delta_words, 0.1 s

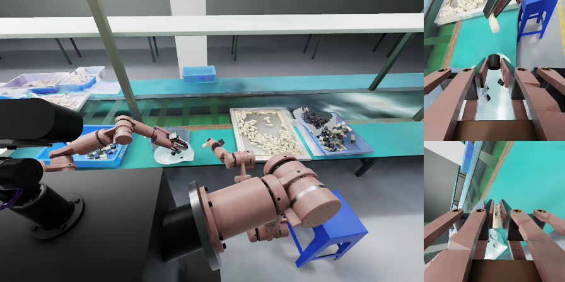R -13 658 655, -23 53 81, 53 77 -36, 11. L -149 652 623, 58 75 32, 19 26 -95, 22. Camera 768, 0 70 71, 100 0 0

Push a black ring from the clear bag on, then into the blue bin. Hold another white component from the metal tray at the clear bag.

R left 39 down 1 near 9 tipaway 3 cw 7 tipleft 16 close 11 L left 3 up 3 away 3 ccw 1 close 22
